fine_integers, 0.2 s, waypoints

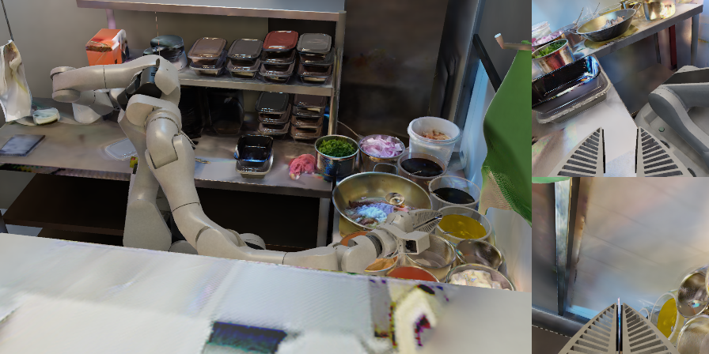R 704 -415 316, 87 49 -9, 12 -38 -92, 3. L 51 352 105, 75 -37 -54, -58 -77 -28, 39. Camera 105 -1482 1219, 11 82 -56, 99 -13 0
70398,-41455,31646,-16850,5797,-10884,297,5137,35183,10500,24997,-10416,14738,3864

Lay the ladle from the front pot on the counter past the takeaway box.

68371,-38352,30651,-16943,5264,-10618,0,6597,33219,11243,24314,-10218,15099,3972
